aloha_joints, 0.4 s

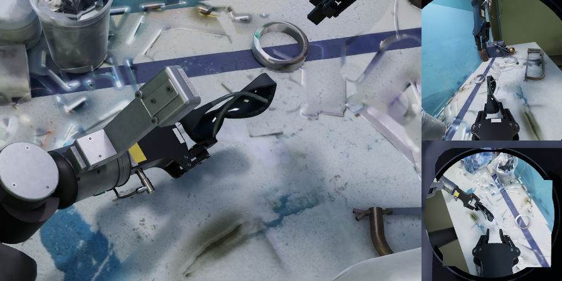R joints 97 46 -98 -86 67 58 47, 458 -98 244, -1 47 -88, 85 -46 -25, 29. L joints 4 35 18 -106 -4 10 -46, 394 53 109, 40 -80 -45, -92 -34 -21, 36. Camera 23 211 754, 47 -23 -85, -24 -96 12
[0.077, 0.604, 0.317, -1.857, -0.061, 0.170, -0.811, 0.51, 1.686, 0.801, -1.718, -1.498, 1.175, 1.018, 0.814, 0.41]

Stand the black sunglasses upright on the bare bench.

[0.102, 0.639, 0.297, -1.940, 0.020, 0.049, -0.749, 0.00, 1.735, 0.746, -1.802, -1.451, 1.184, 0.973, 0.876, 0.40]
